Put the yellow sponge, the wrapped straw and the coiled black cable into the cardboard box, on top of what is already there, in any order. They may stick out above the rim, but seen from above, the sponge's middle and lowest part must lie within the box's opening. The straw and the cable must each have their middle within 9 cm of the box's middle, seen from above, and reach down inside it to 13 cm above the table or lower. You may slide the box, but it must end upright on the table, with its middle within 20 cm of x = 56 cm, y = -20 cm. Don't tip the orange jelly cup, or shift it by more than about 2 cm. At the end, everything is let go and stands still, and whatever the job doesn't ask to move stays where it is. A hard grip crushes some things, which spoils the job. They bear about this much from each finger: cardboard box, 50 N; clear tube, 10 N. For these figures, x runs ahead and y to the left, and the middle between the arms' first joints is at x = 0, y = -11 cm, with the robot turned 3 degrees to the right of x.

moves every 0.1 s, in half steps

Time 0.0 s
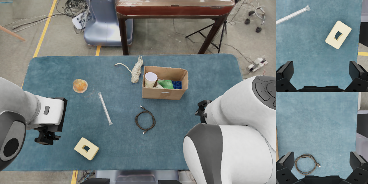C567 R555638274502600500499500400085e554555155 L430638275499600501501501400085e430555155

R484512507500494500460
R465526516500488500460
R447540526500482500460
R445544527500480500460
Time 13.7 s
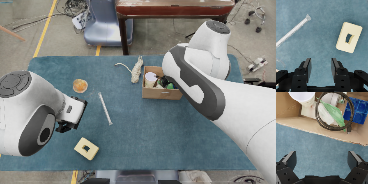C567 R540659324484599494597517517079e554552217 L438651283499600501475501403032e428550169

R530480449502516496506 L521546527500522500500
R532486447500522496500 L519540527500526500500
R530490453500518496500 L517536523500520500500
R528486451500518496500 L517542525500522500500
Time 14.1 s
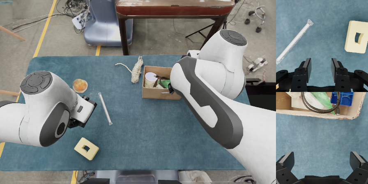C567 R547655313487599497599514502085e554548204 L443661288499600501457500410032e428548181

R528484449500522494500 L519544525500528500500
R528488455500516496500 L517538519500520498500
R526484451502516496500 L517542523500520500500
R528486449500522496500 L517542523500528500500
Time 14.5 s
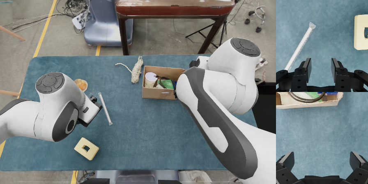C567 R553652304490599499599510488085e553547194 L446669292500600501442500419032e429547190

R526488453500516496500 L515540519500520500500
R526484453500516496500 L515544523500520500500
R528486449498522496500 L513544521500526498500
R528488453500518496500 L515540517500520500500
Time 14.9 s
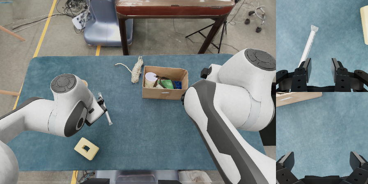C567 R559649294493600500596507474085e551547183 L450679296500600500429500430032e431548201

R528486451500516496500 L515546519500520500500
R528486449500520494500 L515546521500526500500
R528488451500518496500 L513546519500520500500
R526484449500516496500 L513554519500520498500
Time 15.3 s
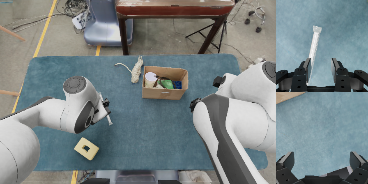C567 R565646285497600501592503461085e548549171 L452688299500600500418500442032e434550212

R526486449498518496500 L515550517500524498500
R530486451500516496500 L515552515500520500500
R522488459502512498500 L513546515500514500500
R515494469500508500500 L508532510500510500500
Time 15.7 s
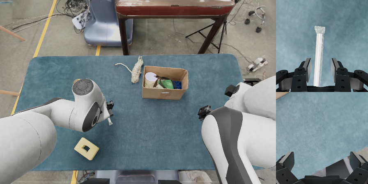C567 R570643277499600501588501452085e546552163 L455697301500600500412500453032e436553221

R511496476500506500500 L504528508500506500500
R511496480500506500500 L506526508500506500500
R507496482 L506520506
R507498484500502500500 L504516506502504500500
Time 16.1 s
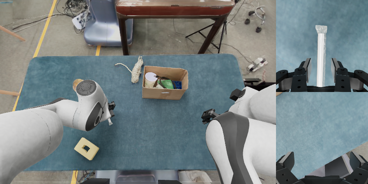C567 R572643273500600501586500449085e544554159 L456702302500600500410500457032e437555226

R507496486500504500500 L502514504
R507498486 L502518504500504500500
R505496486500502500500 L504516504
R503498488 L504512506
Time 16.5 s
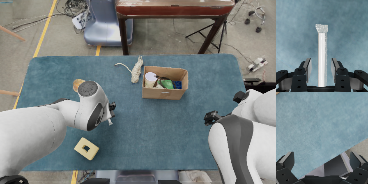C567 R574642271501600500585500447085e544555157 L456705303500600500409500459032e438557229

R500500492 L502506502
R500502496
hold
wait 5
L502512496500502500500
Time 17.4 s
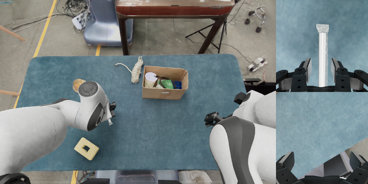C567 R574642270500600500585500447085e543555157 L456706303500600500409500459032e438557230

L502522492
L502524490502502498500
L500512494
L500506496
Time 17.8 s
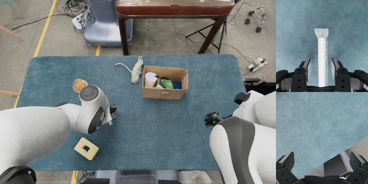C567 R574642270500600501585500447085e543555156 L456710301500600501408501460032e439558232

L500508498
L502514500
L502516500
L502514500
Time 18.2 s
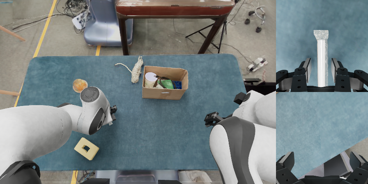C567 R574642270500600501585500447085e543555156 L457712301501600501408501460032e439559234

L500508500
hold
hold
hold
hold
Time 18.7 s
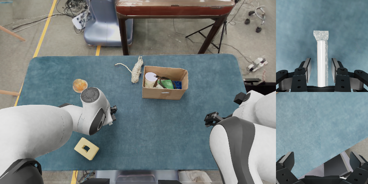C567 R574642270500600501585500447085e543555156 L457713301501600501408501460032e439560234

L500500502500500500480
L500498502500500500480
L502500502500500500483
L504500500500500500493
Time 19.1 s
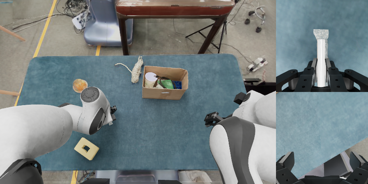C567 R574642270500600501585500447085e543555156 L457713301501600501408501460012e439560234

hold
hold
L500484498
L500466498
L514436505
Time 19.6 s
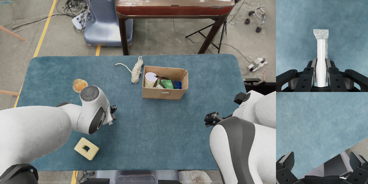C567 R574642270500600501585500447085e543555156 L457709301501600501408501460012e439558231

L526418509498498498500
L553414516494486494500
L569416525492476492500
L579418530492474492500
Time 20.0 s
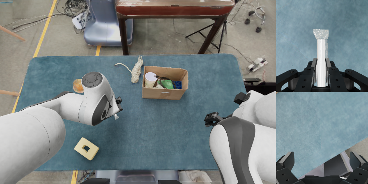C567 R574642270500600501585500447085e543555156 L469692306505600498414503449012e438554222

L577416530492472490500
L571416529491470488500
L571416529491468488500
L577420530490468490500
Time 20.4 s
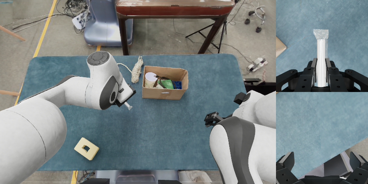C567 R574642270500600501585500447085e543555156 L485675312515599494429507430012e440553220

L581420530491468488500
L583428532491466488500
L584436536491466488500
L577454532492472490500
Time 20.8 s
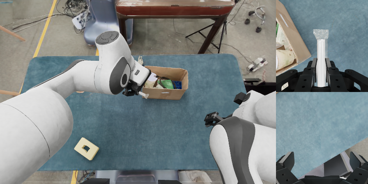C567 R574642270500600501585500447085e543555156 L503660319526596493449507414012e442554222

L567466527492478492500
L555472525494480494500
L537478518496488496500
L541480518496486496500
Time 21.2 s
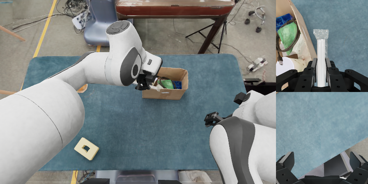C567 R574642270500600501585500447085e543555156 L513656323531595493459506409012e444556226

L549482522494482494500
L569480529496480492500
L547486518498488496500
L539490520498488496500
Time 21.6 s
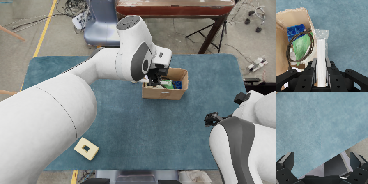C567 R574642270500600501585500447085e543555156 L525653327536593494472504404012e448560231

L547490526496484496500
L567490531496482494500
L549494520496488496500
L533492518498492496500
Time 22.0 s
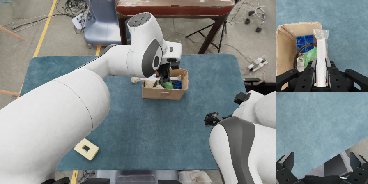C567 R574642270500600501585500447085e543555156 L536652332540591495483502402012e452564235

L525492517498492496500
L533494516498492498500
L528498511498494498500
L519496513500494498500
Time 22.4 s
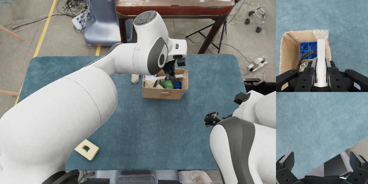C567 R574642270500600501585500447085e543555156 L542652334542591495488501401012e454566238

L512494511
L514496509500496500500
L514496507
L512496509500496500500
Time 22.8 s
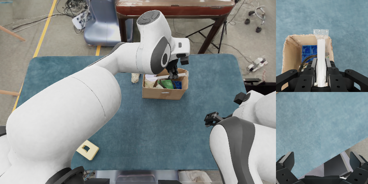C567 R574642270500600501585500447085e543555156 L545652335543590496491500400012e455568239

L510496508
L506494506
L502496504
L496496504
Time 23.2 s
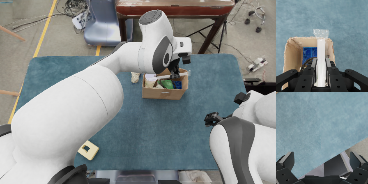C567 R574642270500600501585500447085e543555156 L546652336543590496491500400012e456568240

L496496504
L496496504
L498496502
hold
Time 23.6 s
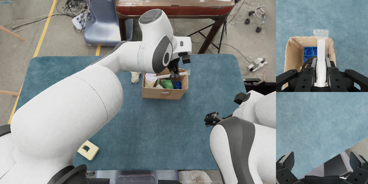C567 R574642270500600501585500447085e543555156 L546651336543590497491500400012e456569240

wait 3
L500524498500498490500
L500548496499498482500
L488570495499498474500
L482560499499498474500
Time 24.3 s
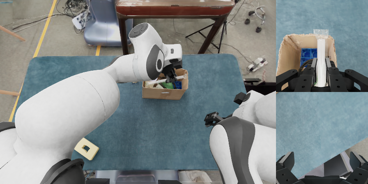C567 R574642270500600501585500447085e543555156 L544661336554584496493500400012e453569242

L482544503499498476500
L492522500501498486500
L498520500500498490500
L498520500500498490500
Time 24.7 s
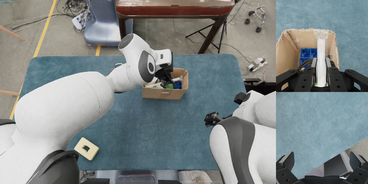C567 R574642270500600501585500447085e543555156 L542667336562578497494500400012e450570244

L490526502500500490500
L490524504500500492500
L498514500500500492500
L498512500500498494500
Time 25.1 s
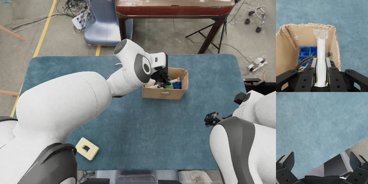C567 R574642270500600501585500447085e543555156 L540671336566575496494500400012e449571246

L494514502500498494500
L496514502500500494500
L498514502500500494500
L498510502
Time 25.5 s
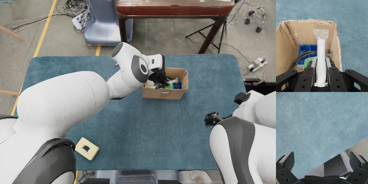C567 R574642270500600501585500447085e543555156 L539673336568573496494500400012e448572247

hold
hold
hold
hold
L500500500500498498516
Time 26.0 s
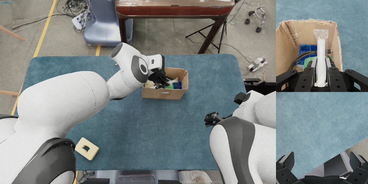C567 R574642270500600501585500447085e543555156 L539674336569572497495500400014e447572247

L500500500500500498516
L500500500502500500513
hold
L500484500
